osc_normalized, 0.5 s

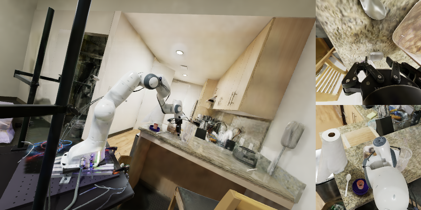R 710 -120 40, 25 -26 -93, 87 48 10, 68. Camera -208 -668 344, 68 73 -8, 71 -63 30

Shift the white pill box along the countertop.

[0.055, -0.023, -0.124, 0.011, -0.007, -0.014, -0.57]
